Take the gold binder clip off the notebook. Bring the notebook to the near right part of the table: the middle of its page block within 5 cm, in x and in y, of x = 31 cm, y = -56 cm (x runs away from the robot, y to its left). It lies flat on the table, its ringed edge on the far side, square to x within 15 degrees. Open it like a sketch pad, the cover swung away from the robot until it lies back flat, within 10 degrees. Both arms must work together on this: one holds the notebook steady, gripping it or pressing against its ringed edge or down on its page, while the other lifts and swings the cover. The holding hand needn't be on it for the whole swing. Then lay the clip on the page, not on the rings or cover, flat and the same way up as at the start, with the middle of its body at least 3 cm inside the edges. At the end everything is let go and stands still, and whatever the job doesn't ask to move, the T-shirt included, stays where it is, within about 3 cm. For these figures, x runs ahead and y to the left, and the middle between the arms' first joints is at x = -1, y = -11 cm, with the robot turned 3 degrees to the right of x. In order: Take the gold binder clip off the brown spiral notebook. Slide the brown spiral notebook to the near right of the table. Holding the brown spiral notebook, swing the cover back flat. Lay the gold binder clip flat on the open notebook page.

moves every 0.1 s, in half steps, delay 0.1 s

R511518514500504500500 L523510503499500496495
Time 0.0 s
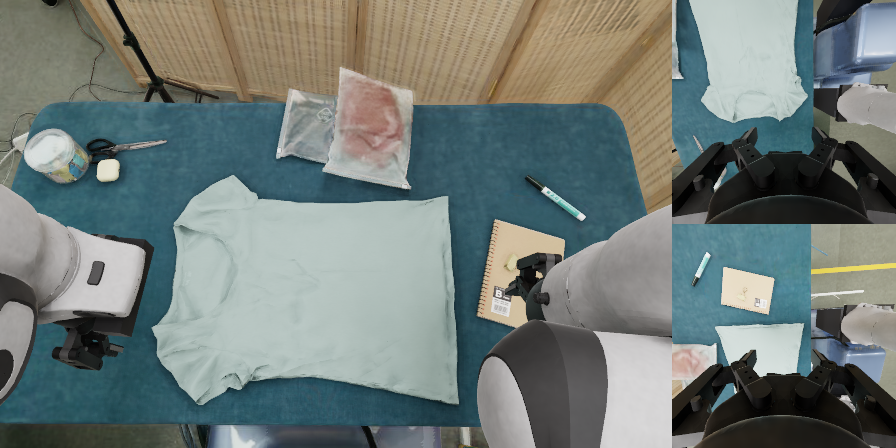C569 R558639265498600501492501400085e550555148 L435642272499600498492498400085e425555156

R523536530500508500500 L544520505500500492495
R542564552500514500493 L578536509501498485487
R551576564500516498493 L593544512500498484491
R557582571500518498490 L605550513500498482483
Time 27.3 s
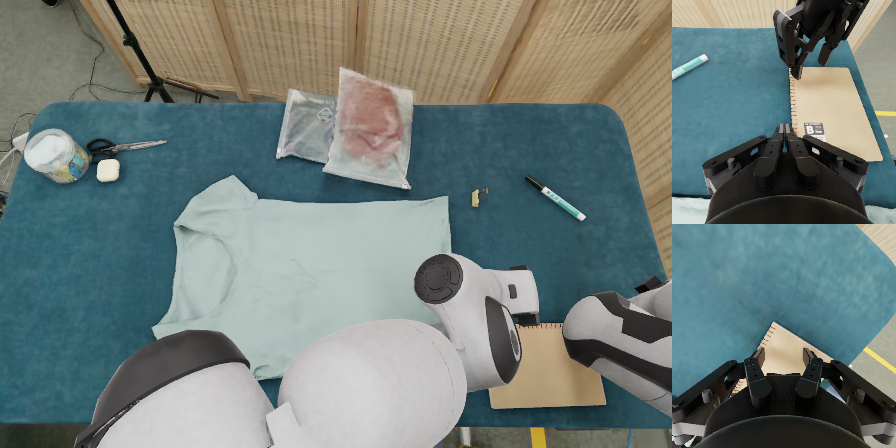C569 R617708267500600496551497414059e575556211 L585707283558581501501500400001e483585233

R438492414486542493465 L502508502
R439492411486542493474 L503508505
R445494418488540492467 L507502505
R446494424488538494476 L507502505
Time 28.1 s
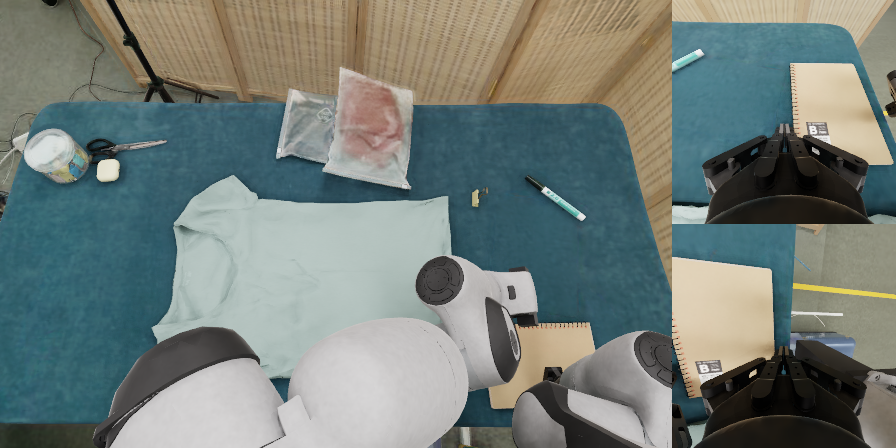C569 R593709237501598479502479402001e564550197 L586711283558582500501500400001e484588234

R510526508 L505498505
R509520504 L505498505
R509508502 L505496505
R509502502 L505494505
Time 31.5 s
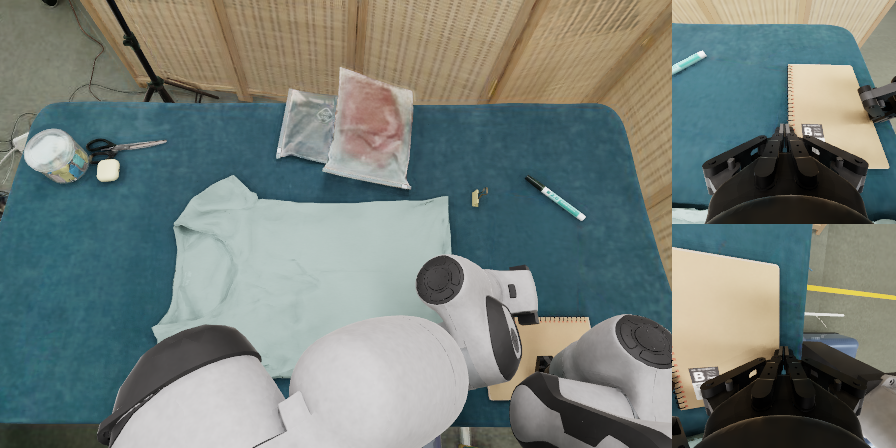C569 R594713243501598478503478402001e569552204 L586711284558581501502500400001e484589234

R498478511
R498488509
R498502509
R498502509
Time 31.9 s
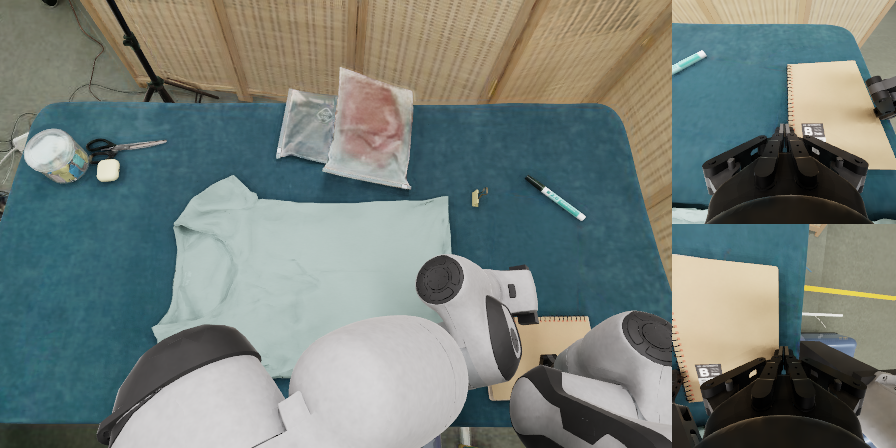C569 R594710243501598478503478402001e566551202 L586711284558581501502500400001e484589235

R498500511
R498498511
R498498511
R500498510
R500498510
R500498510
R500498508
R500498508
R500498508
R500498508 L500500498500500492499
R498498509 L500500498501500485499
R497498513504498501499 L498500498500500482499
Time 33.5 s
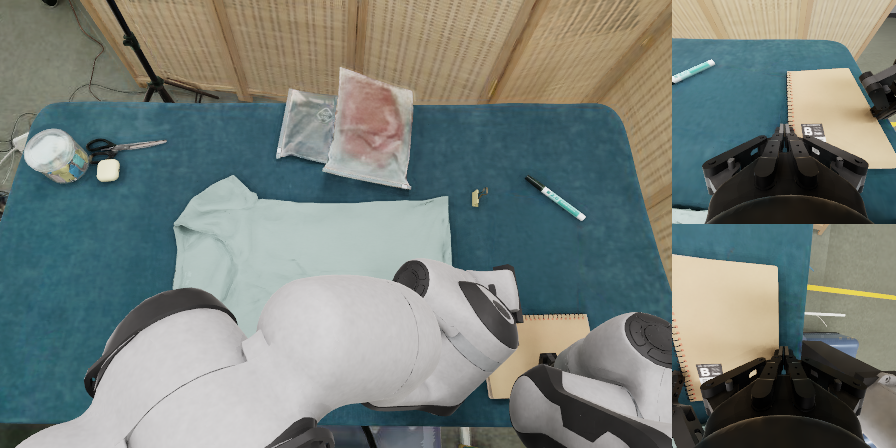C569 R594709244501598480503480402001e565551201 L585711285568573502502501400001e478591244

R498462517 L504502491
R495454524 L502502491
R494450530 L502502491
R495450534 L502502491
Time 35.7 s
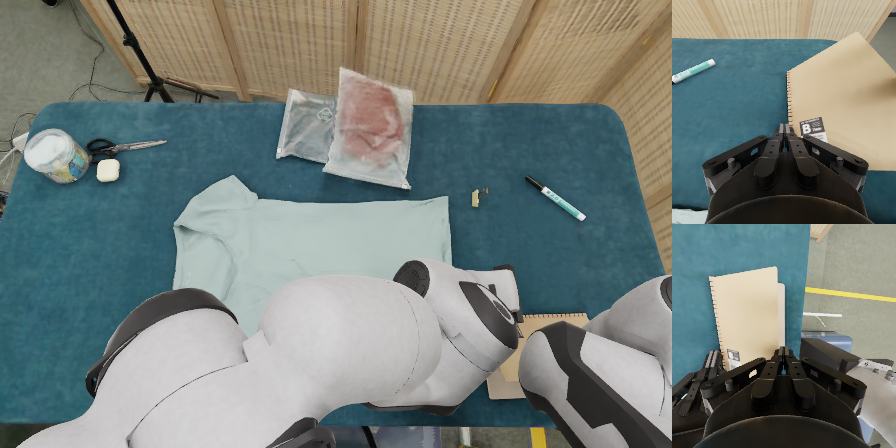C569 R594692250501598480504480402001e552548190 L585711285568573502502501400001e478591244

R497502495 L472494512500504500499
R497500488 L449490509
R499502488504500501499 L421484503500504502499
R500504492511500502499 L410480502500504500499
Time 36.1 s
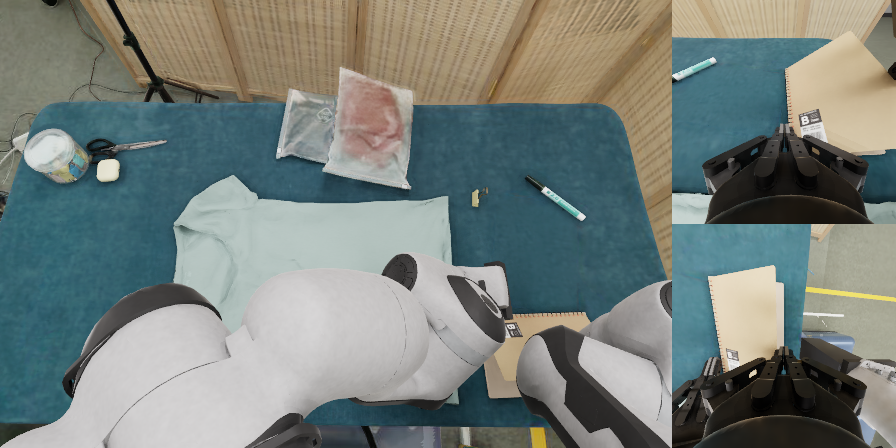C569 R593692250501598482504482402001e552548189 L579710285568573500500500400001e474588244

R499508494516500500499 L427486484500504498499
R498510492518502500499 L450490468501504496499
R498508492516502500499 L481498433503504493499
R498508492515500503499 L491500414502502491499
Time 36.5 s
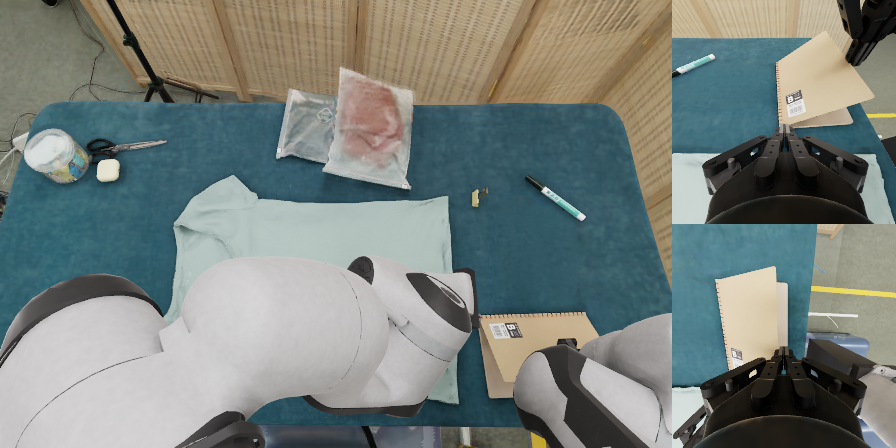C569 R594694250501600493503493400001e550548186 L568707279570572496496499400001e466580244

R499506496513500501499 L494500401502502489499
R497504495510500500499 L492500401502502489499
R497502497 L502502426502500491499
R499500496 L515504447503500495499
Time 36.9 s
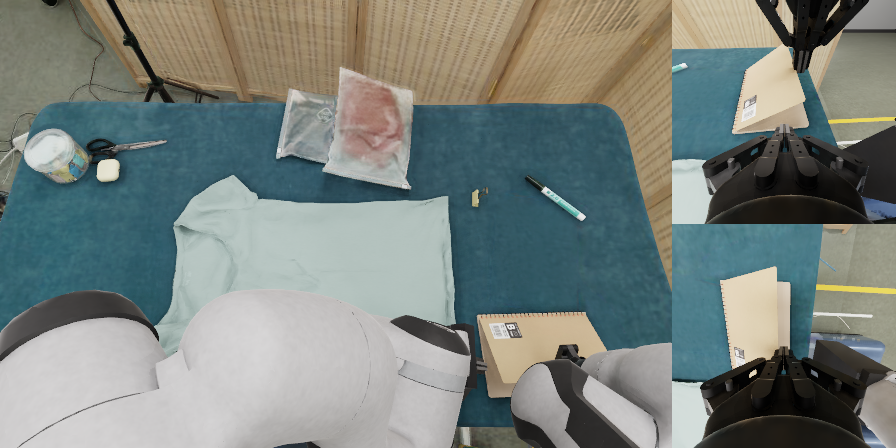C569 R594695249501600501504501400001e550548184 L568707257575566494493499400001e467576239

L540506485
R501500496 L552510503
R499500496 L538516516
L515520513
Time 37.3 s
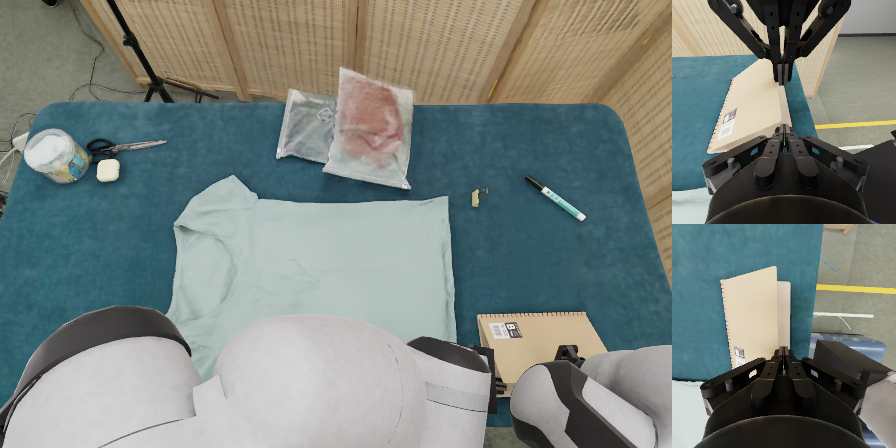C569 R593695249501600502504502400001e550548184 L577707251577564494492500400001e472577237

L498516511
L497510513
L496512511
L496512509
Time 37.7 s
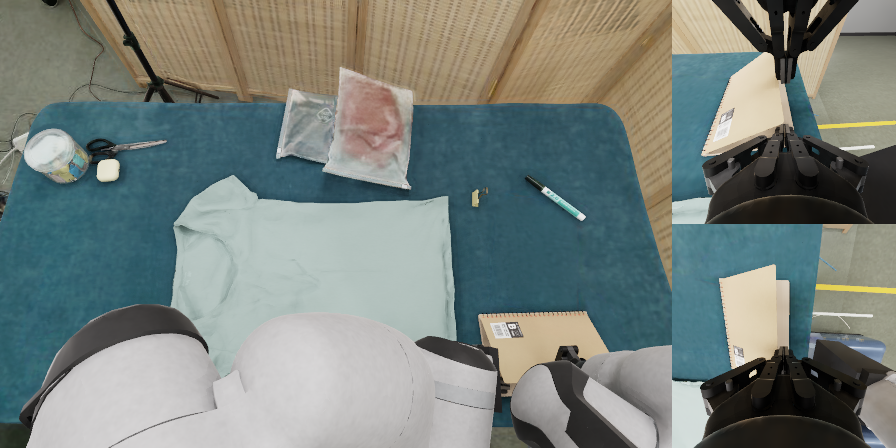C569 R594695249501600502503502400001e550548184 L578709251576564494492500400001e474580237

L496512509
L498512509
L496512509
L496512509
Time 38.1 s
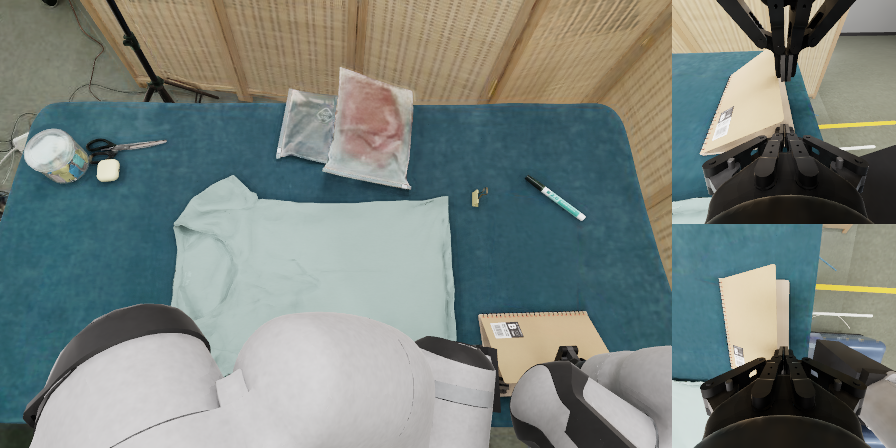C569 R593695249501600502503502400001e550548184 L578710251576564494492500400001e474580237

L496512509
L496512509
L496512509
L496512509
L496512509
L496512509
L496512509
L496512509
L496512509
L496512509
L496512509
R500508500 L496512509
R500516498 L496512509
R500506508 L496510509
R502490518 L496510509
R501468531 L496512509
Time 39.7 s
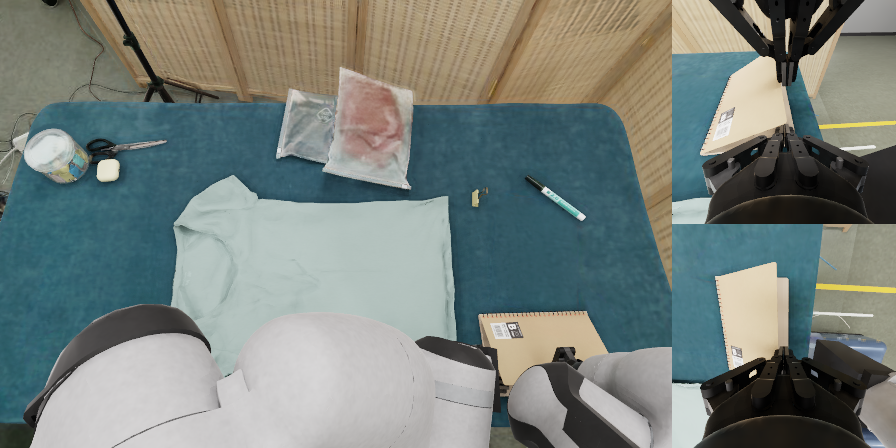C569 R593696249500600501503501400001e551548185 L578710251577564494493500400001e474580237

R498460537 L495512507
R497460542 L493512508
R498464546 L493512506
R496466556 L493510506
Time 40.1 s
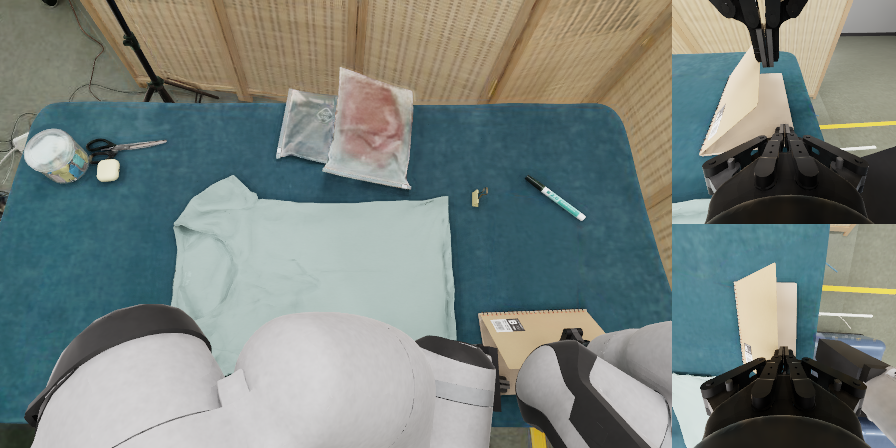C569 R593688256501600501504501400001e548548182 L578710251577564494493500400001e474580237

R496466566 L493510506
R496472585 L493512506
R496482593 L493512506
R495500606 L493510506
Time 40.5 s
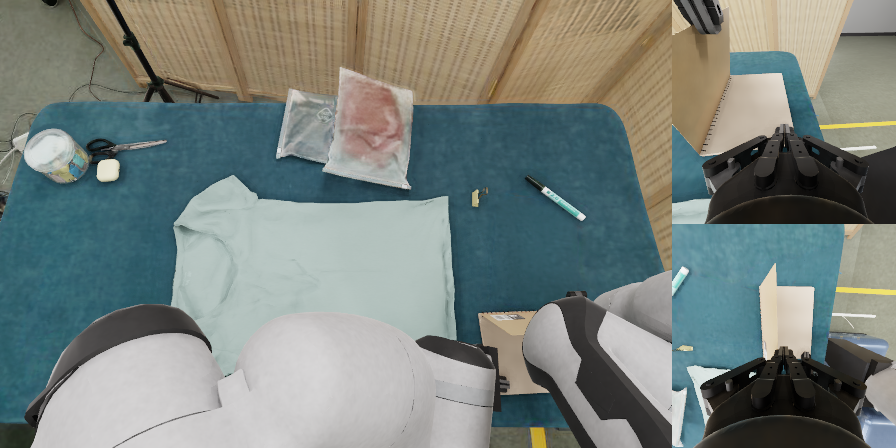C569 R593680270501600502504502400001e549548185 L578710251577564494493500400001e474580237

R495516606 L493510506
R495542597 L493510506
R495558589 L493510506
R497576579 L493510506
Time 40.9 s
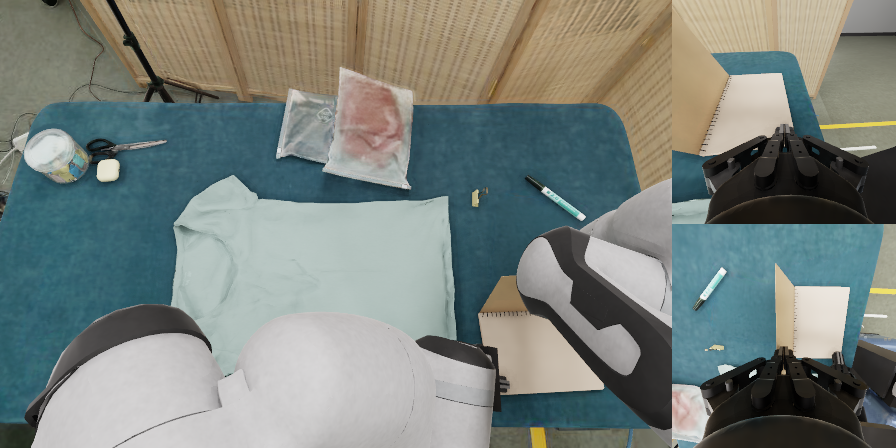C569 R592681294501600504504504400001e559550201 L578710251577564494493500400001e474580237

R498586566 L493510506
R503582567 L493510506
R504580563 L493510506
R502582536 L493510506
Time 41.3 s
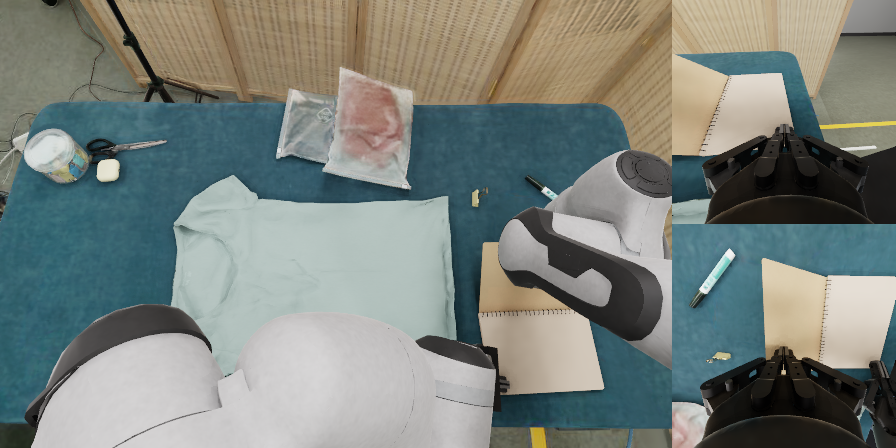C569 R591698308500600502503502400001e571559219 L578710251577564494493500400001e474580237

R505576523 L493510506
R506552509 L493510506
R504538507 L493510506
R503518503 L493510506
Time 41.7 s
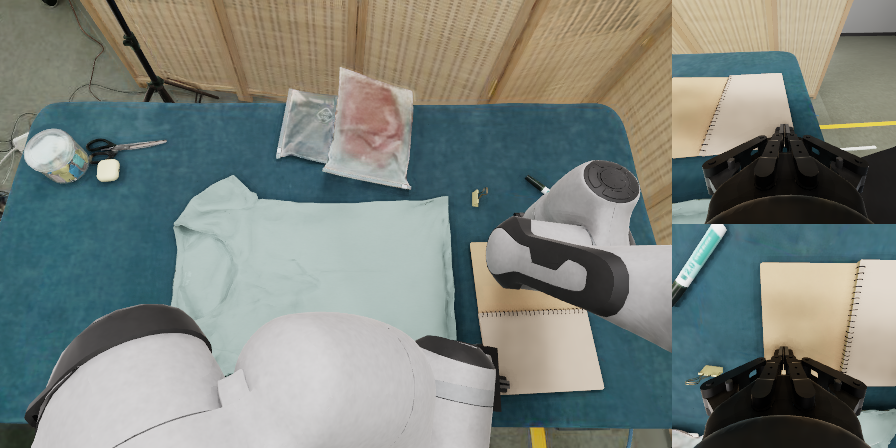C569 R591711311500600501503501400001e576567230 L578710251577564494493500400001e474580237

R503508503 L493510506
L493510506
L493510506
L493510506
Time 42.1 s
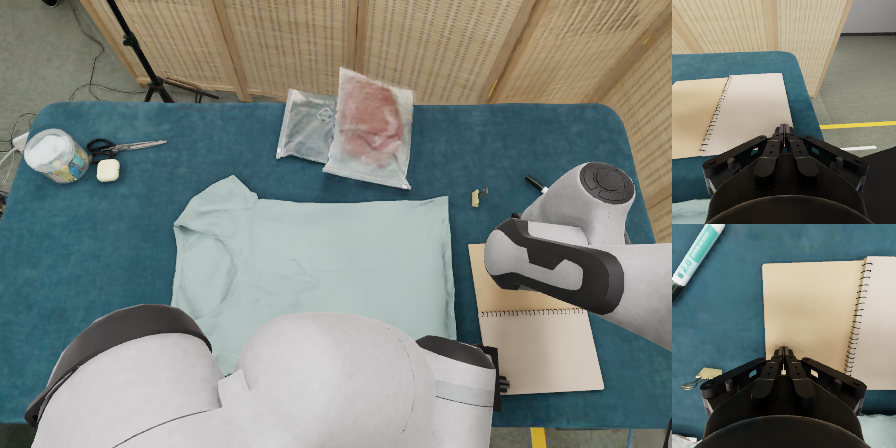C569 R591713312500600502503502400001e576568231 L578710251577564494493500400001e474580237

L493510506
L493510506
L493510506
L493510506
L493510506
L493510506
L493510506
L493510506
R500476500502500508514 L485486505
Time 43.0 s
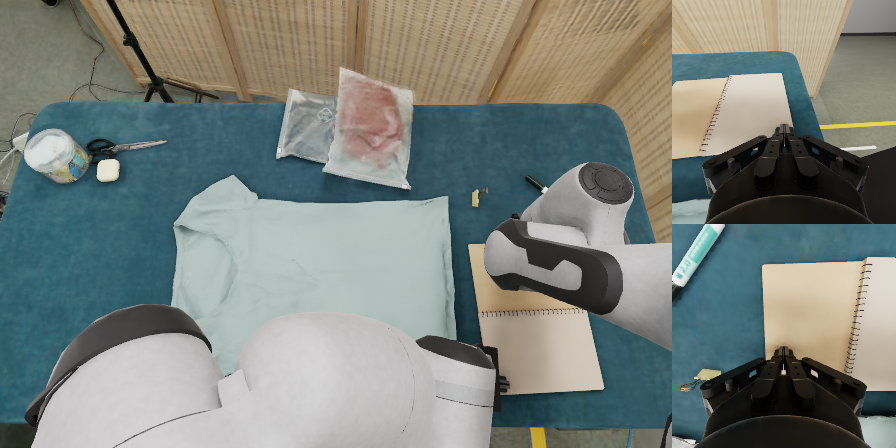C569 R591713312500600501503501400001e577568230 L578710251577564494493500400001e474580237

R500452500501502514500 L477460507
R500436508499504525509 L445432510
R496442517500504529500 L423418511
R491470551501504543510 L392436512
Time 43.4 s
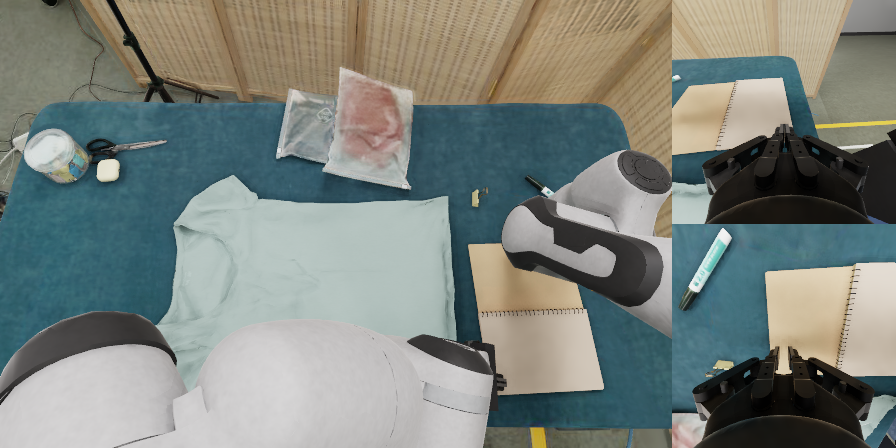C569 R592704313489599502501502400014e580566226 L572701252576565495493501400001e468572234

R495492569501506551513 L384448512
R498506591502506557523 L378454515
R499508595502508557514 L380450512
R493502588502506553523 L388450511
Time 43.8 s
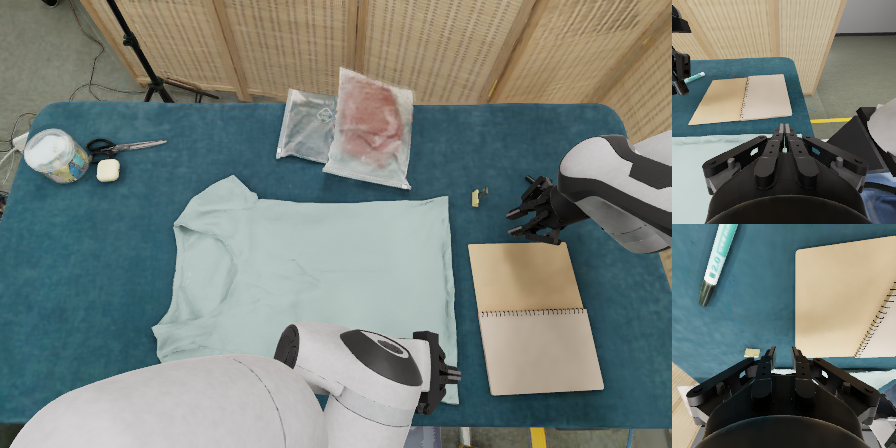C569 R591702328455589505494503400029e593578231 L548690255576565495493501400001e453558222

R496500581503504549516 L395454509
R499498560504504534512 L424468509
R497496544503504524505 L446478508
R496492519501502512500 L477492505
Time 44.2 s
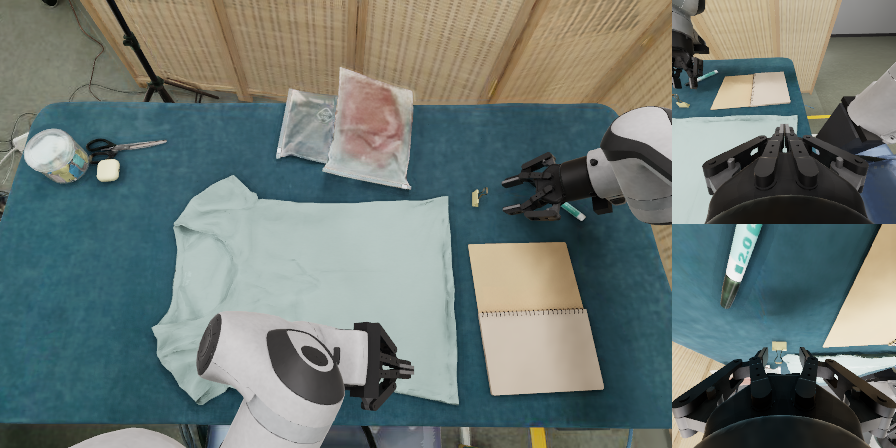C569 R591704342431572508489501401051e603597237 L530682256576565495493500400001e444550205

R497490507 L491496506
R500494500 L499498504
R498494500 L499498504
R498494500 L497498507
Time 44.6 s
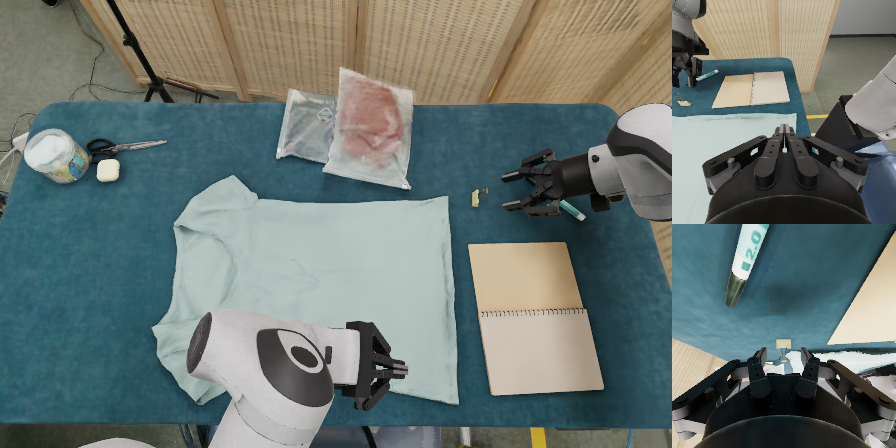C569 R590704344429570509488501401054e604600238 L528681256576565494492500400001e443550203

R498496500 L497498507
L497500505
hold
hold
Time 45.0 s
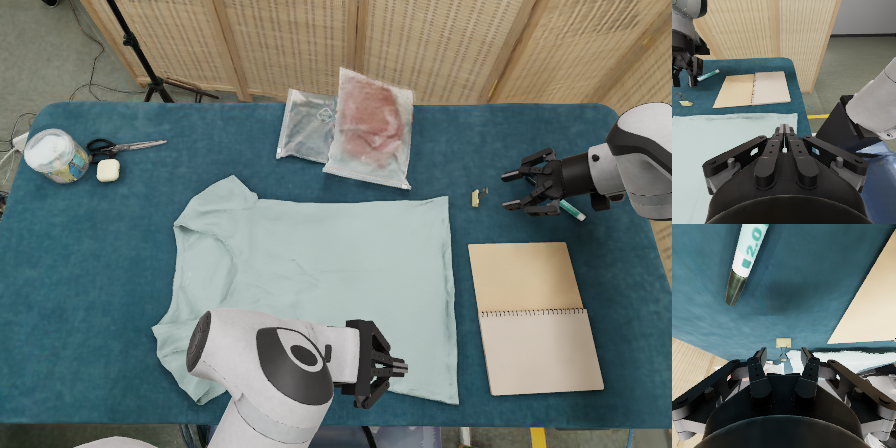C569 R590703344429570509489501401054e604600239 L528681257576565495493500400001e443550203

hold
R482516502
R464534504
R454544506
R461540509
R480524504502500500494
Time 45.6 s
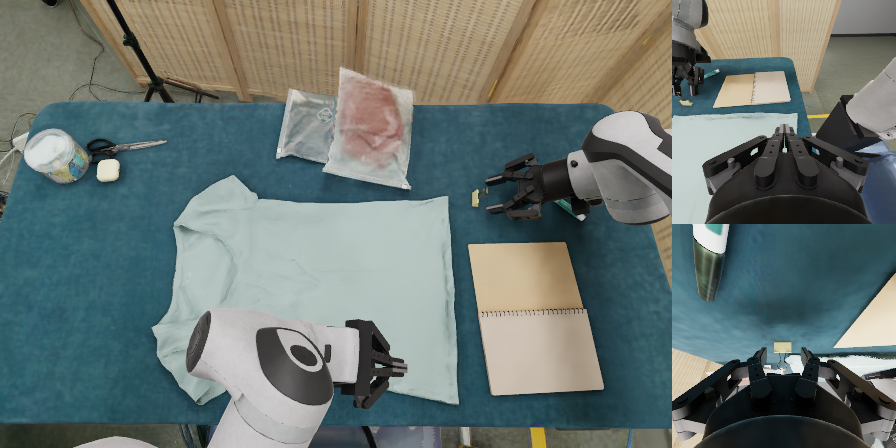C569 R583710344428569508489501401054e603602240 L528681257576565495493500400001e443550203

R495518503502500500494
R500510502500500500460
R500504502500500498460
R500500502500500498460
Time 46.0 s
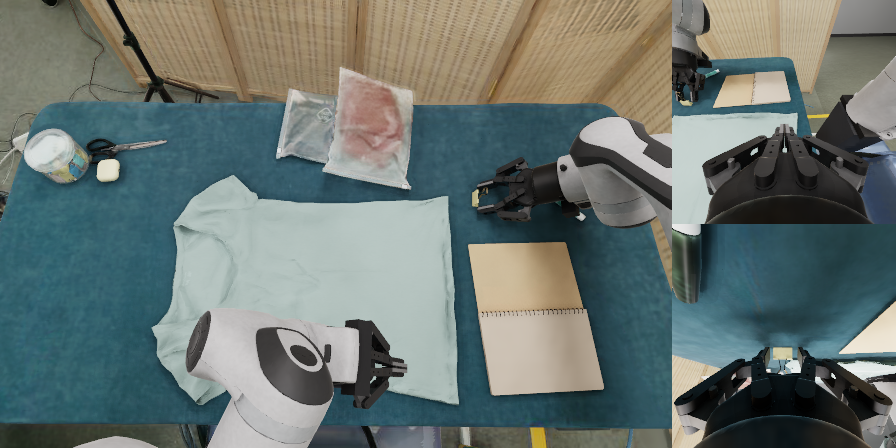C569 R581713345428569509489501401040e603604241 L528681257576565495493500400001e443550203

R500502502500500498464
R502502500500500500471
R502502500500500500471
R500502500500500500471
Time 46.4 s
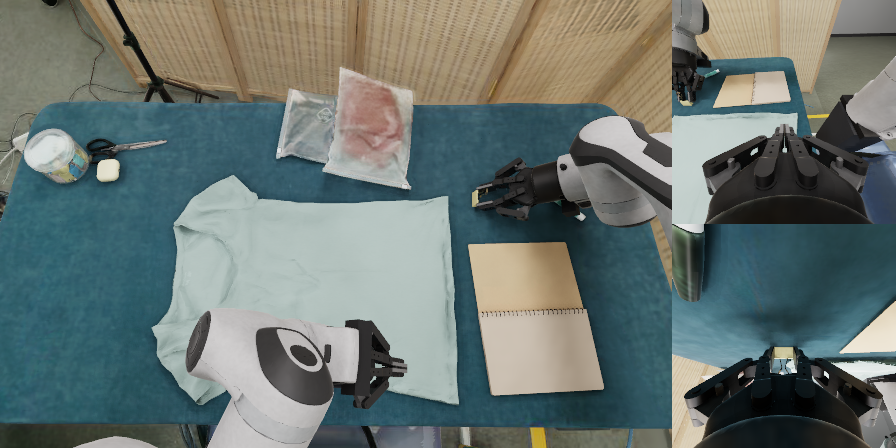C569 R581713345428569509489501401029e602602241 L528681257576565495493500400001e443550203

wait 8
R503476497498502492490
R505450495495502485490
R507428476490504472490
R508428461488506466490
R516464423485510452490
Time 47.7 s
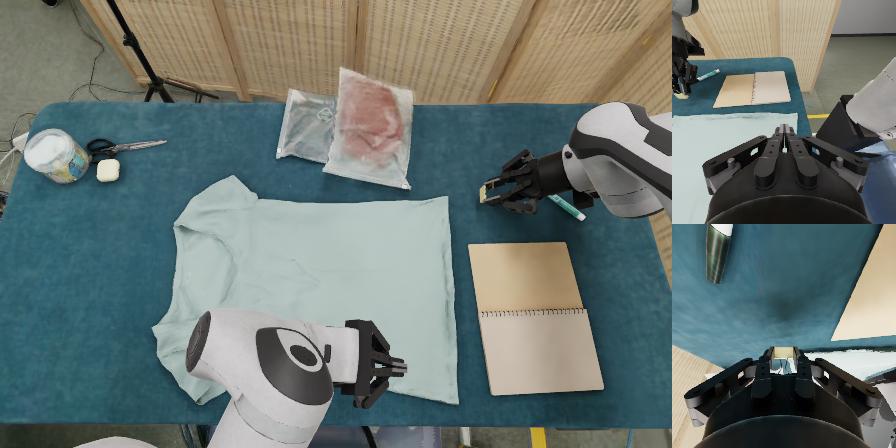C569 R583703342439579507487498401029e597591238 L528681257576565495493500400001e443550203

R522492397481512443490
R522504380479512435490
R519500383479514433490
R525500382479514433490
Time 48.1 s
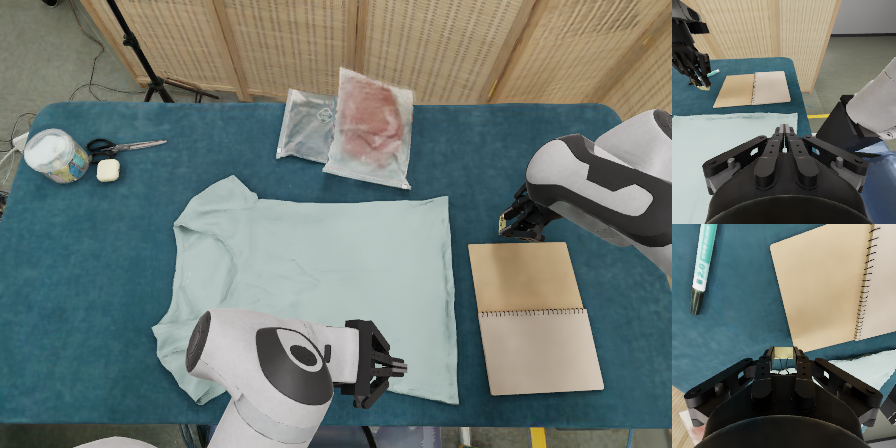C569 R588701322478597498476492403029e581570230 L528681257576565495493500400001e443550203

R529502381479512433490
R531502380479514433490
R529498383478514431490
R527496383479512433490
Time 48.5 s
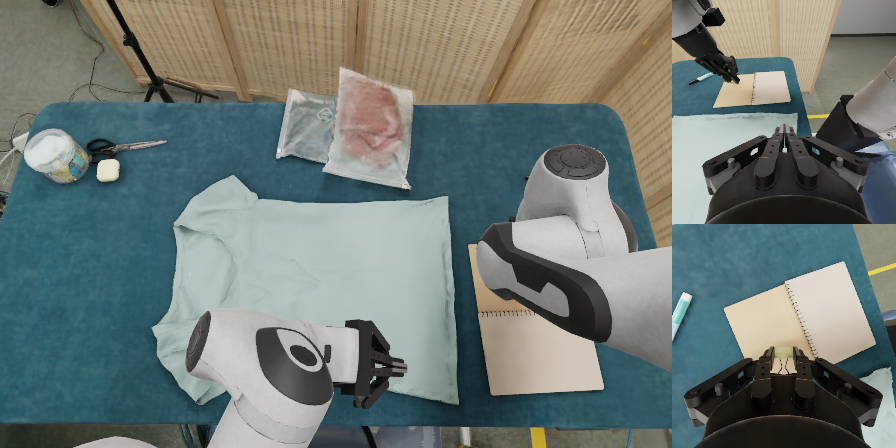C569 R593701297525595481463491407029e566561224 L528681257576565495493500400001e443550203

R528494385479512433490
R527498392482512438490
R525500400483512440490
R516520433489508459490
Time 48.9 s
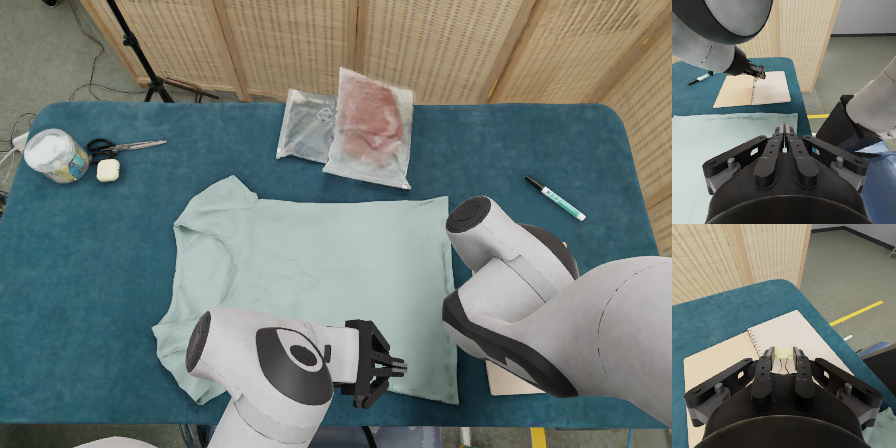C569 R599701272562569464452497412029e558560226 L528681257576565495493500400001e443550203

R509538459492504475490
R508540488498502492490
R507530496e490522527
R501518504e489512515
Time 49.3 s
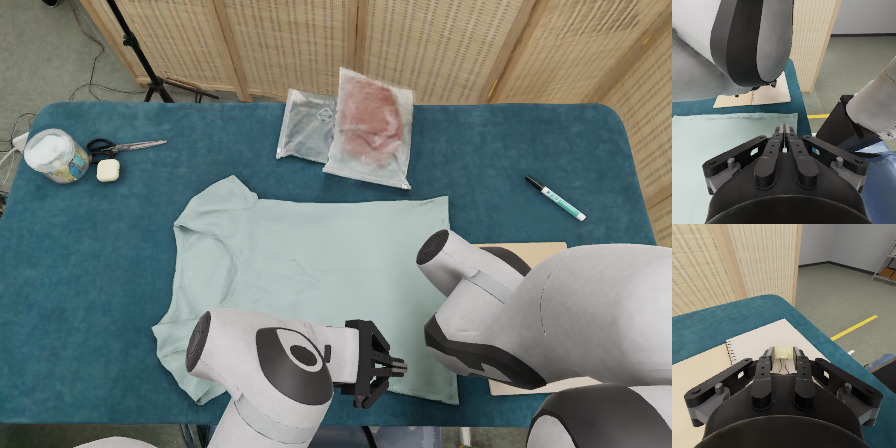C569 R601709265571557459450500413029e556566234 L528681257576565495493500400001e443550203

R498512498
R500506498
hold
hold
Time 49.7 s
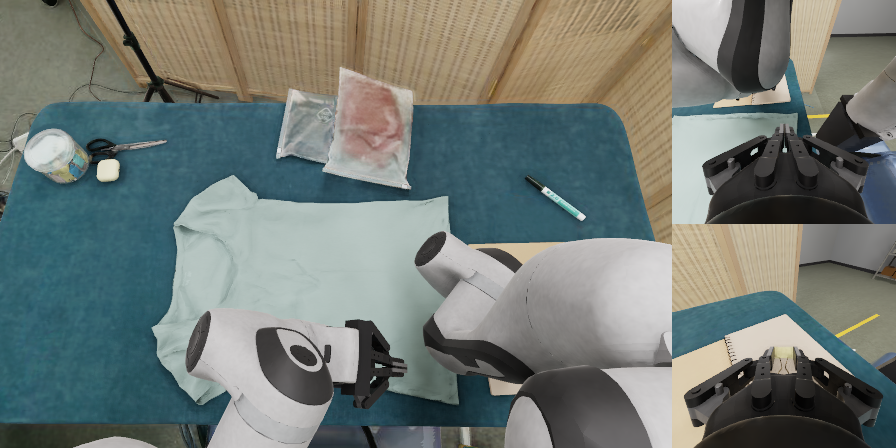C569 R601711265571557459450500413029e555568237 L528681257576565495493500400001e443550203

hold
hold
R500498498500502500523
R500498498500502500523
R500498498500500500523
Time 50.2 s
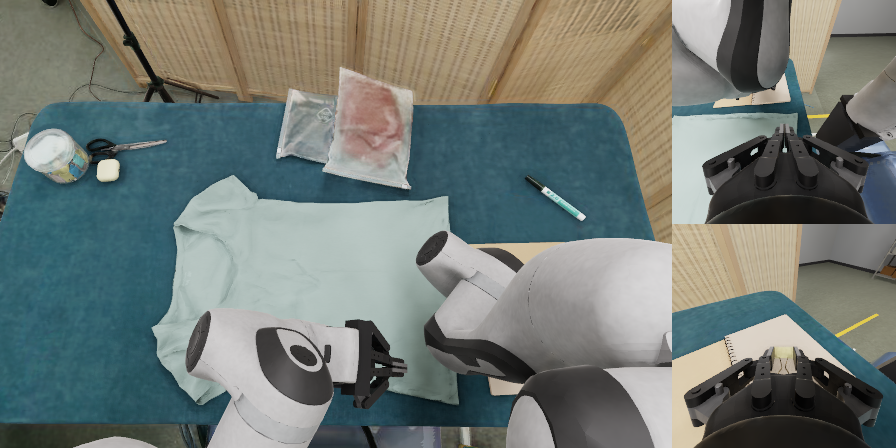C569 R601711265571557459450500414033e555568237 L528681257576565495493500400001e443550203

R498498500500500500515
R500498500500500500507
hold
hold
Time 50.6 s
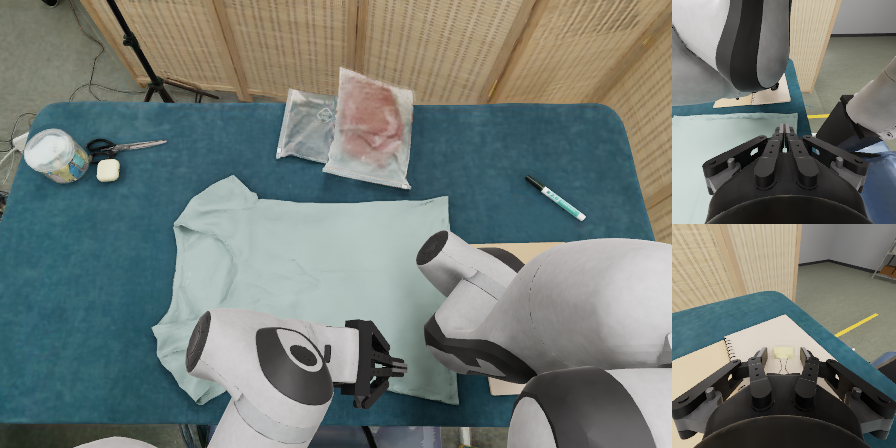C569 R601711265571557459450500414052e555567235 L528681257576565495493500400001e443550203

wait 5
R498480500506500507500
R498458500509500512500
R498442498512494526500
R497446497514488534500
R495456495517482541507
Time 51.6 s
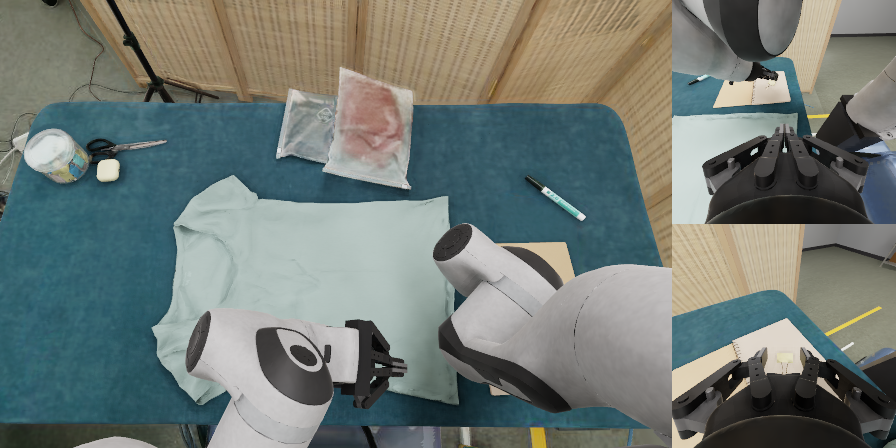C569 R600702266564568465452500412052e557559223 L528681257576565495493500400001e443550203

R497456495516480544507
R495456497516480546509
R496454499516480546505
R492458500518480543508
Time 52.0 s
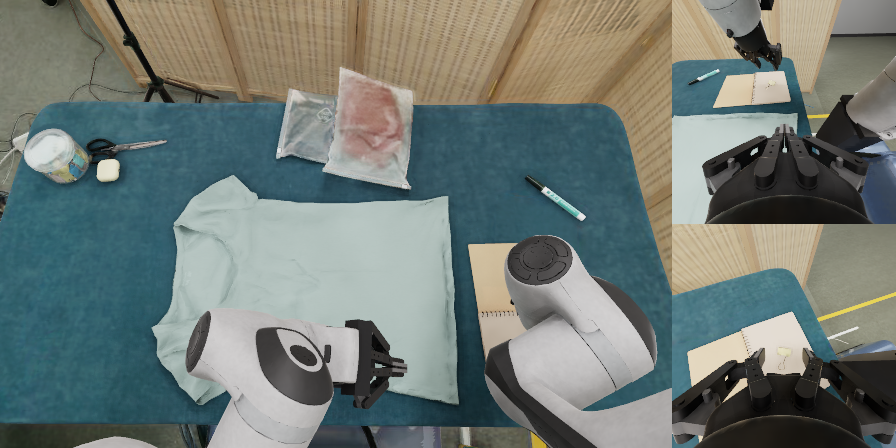C569 R600692266543589483467498406061e559550200 L528681257576565495493500400001e443550203

R491458498515480542500
R491468498512484534506
R494472501510488528500
R494488501505494515500
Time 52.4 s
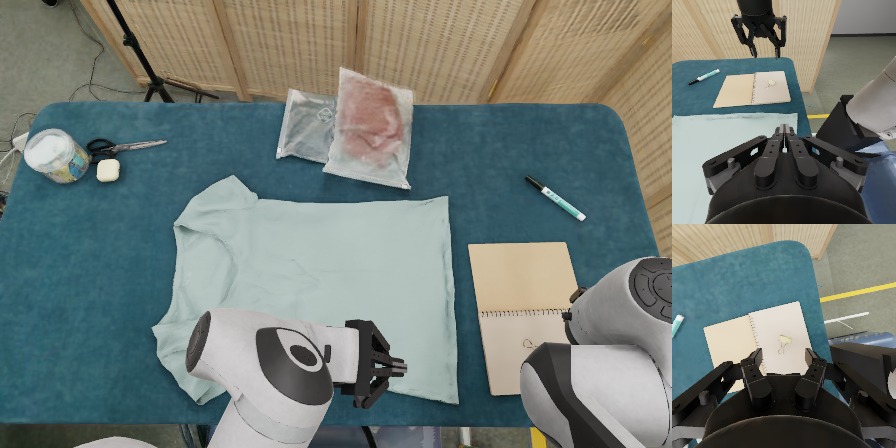C569 R599684266519598497479501402069e558548184 L528681257576565495493500400001e443550203

R496498501503498505500
R496504501
R498504502
hold
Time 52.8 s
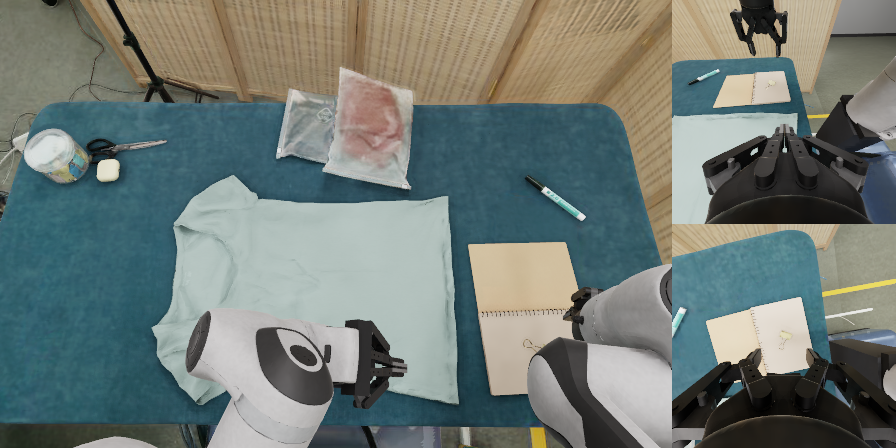C569 R598683266514599499481502402070e558548181 L528681257576565495493500400001e443550203

hold
hold
hold
hold
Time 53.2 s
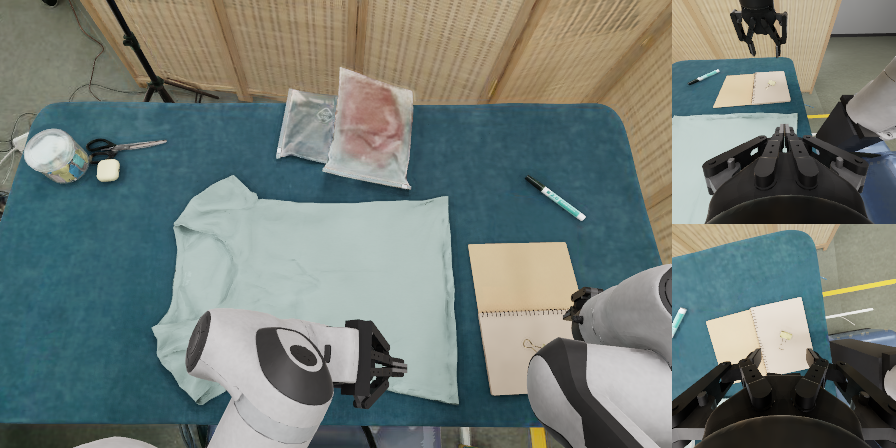C569 R598683266515599499481502402070e559548181 L528681257576565495493500400001e443550203

hold
hold
hold
hold
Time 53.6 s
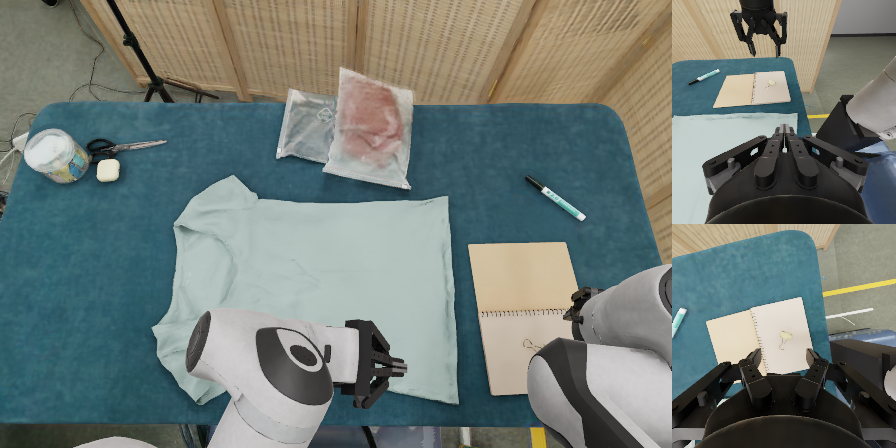C569 R598683266515599499481502402070e559548181 L528681257576565495493500400001e443550203

hold
hold
hold
hold
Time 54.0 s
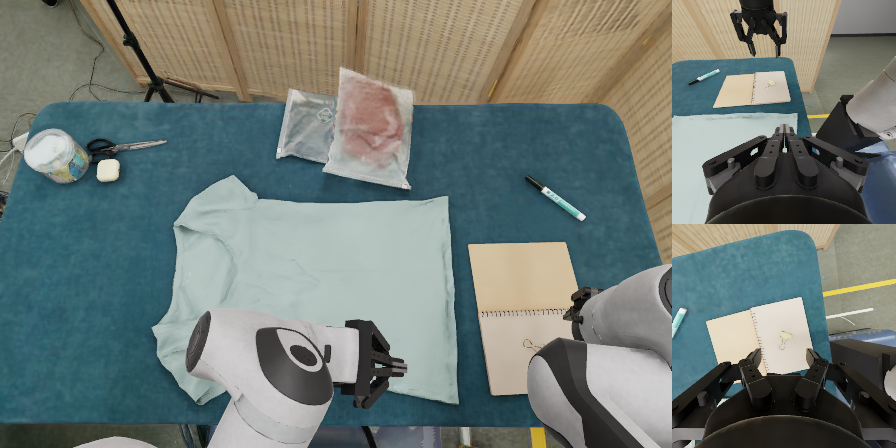C569 R598683266515599499481502402070e559548181 L528681257576565495493500400001e443550203

hold
hold
hold
hold
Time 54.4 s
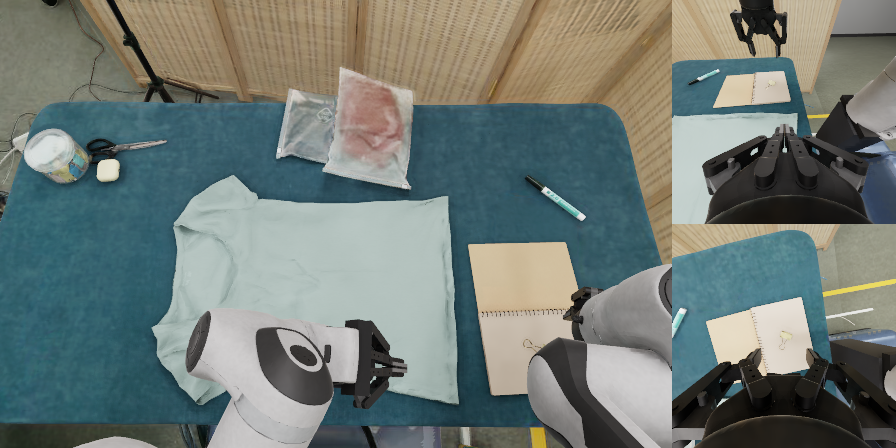C569 R598683266515599499481502402070e559548181 L528681257576565495493500400001e443550203

done
